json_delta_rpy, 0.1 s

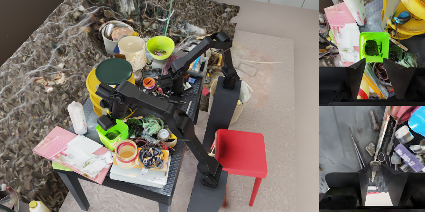R 263 -106 16, -2 -2 -100, 2 -100 2, 22. L 463 245 191, 28 -4 -96, -43 -90 -9, 43. Camera 79 850 1157, 18 -60 -78, -96 -29 0

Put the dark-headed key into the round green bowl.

{"right": {"position": {"x": 2.9, "y": -1.5, "z": 14.0}, "rotation": {"roll": 0.0, "pitch": -0.2, "yaw": -0.3}, "grip": 0.00}}
